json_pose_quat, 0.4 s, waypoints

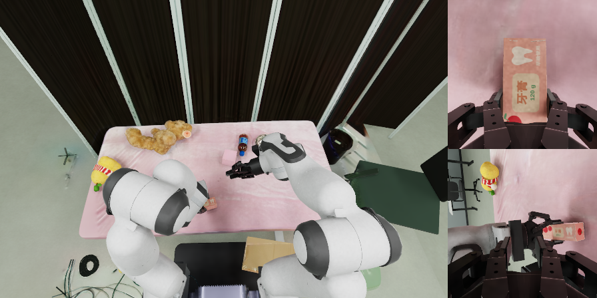R 395 -26 259, -5 83 -56, 4 -56 -83, 30. L 332 110 36, 5 -32 -95, -95 -30 5, 44. Camera -116 16 1197, 57 0 -82, 3 -100 2
{"right": {"position": [0.395, -0.026, 0.259], "rotation": [0.470, -0.882, -0.028, 0.013], "gripper": 0.030}, "left": {"position": [0.332, 0.110, 0.036], "rotation": [0.115, 0.798, -0.579, 0.117], "gripper": 0.044}}

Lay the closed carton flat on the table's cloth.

{"right": {"position": [0.397, -0.025, 0.256], "rotation": [0.470, -0.882, -0.029, 0.016]}, "left": {"position": [0.338, 0.123, 0.028], "rotation": [0.091, 0.805, -0.575, 0.112], "gripper": 0.003}}
